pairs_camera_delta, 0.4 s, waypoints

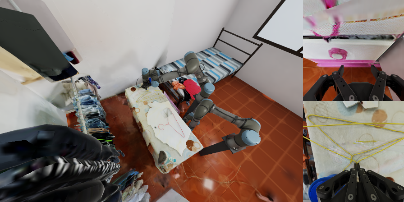R -73 -160 1327, -1 56 83, -90 36 -26, 5. L 406 404 1561, -63 67 39, -47 -73 49, 88. Camera 1715, 1 -56 -83

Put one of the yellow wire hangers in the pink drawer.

R: position x=-8 y=-26 z=-64 rotation rx=+0.0 ry=-0.3 rz=+0.0 grip=-4 | L: position x=+0 y=+0 z=+0 rotation rx=-0.1 ry=+0.0 rz=-0.1
